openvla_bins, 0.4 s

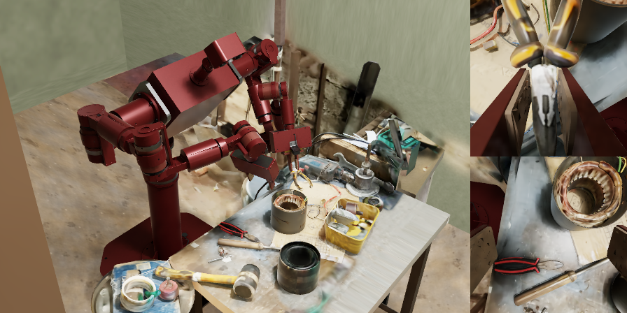R 86 79 1784, 24 55 80, 83 31 -46, 73. L 213 38 1974, 13 97 18, -95 18 -24, 16. Base. Camera 1283, 0 -83 -56

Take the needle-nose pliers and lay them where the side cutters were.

128 128 128 128 128 128 253 99 144 92 127 212 187 0 128 128 128
